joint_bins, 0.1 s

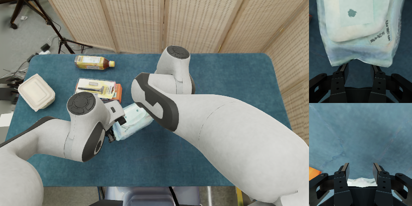R joints 15 20 7 -116 18 132 19, 523 6 126, -15 22 -96, -82 -57 0, 42. L joints 17 -6 -28 -155 -2 149 1, 403 186 119, 1 4 -100, -81 -58 -3, 40. Camera 246 -19 852, 37 2 -93, 6 -100 0

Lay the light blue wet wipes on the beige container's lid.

129 128 129 130 131 128 134 127 131 127 132 131 129 125 139 121
